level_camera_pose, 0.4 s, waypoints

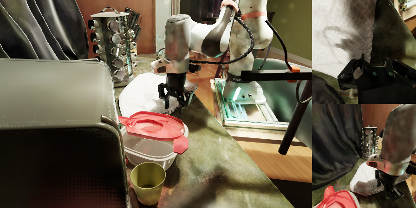R 67 433 681, -1 100 1, 83 1 -55, 59. Camera 455, 0 51 86, 100 1 0
R517608420499600501583501445059

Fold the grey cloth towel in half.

R517608420499600501583501445020
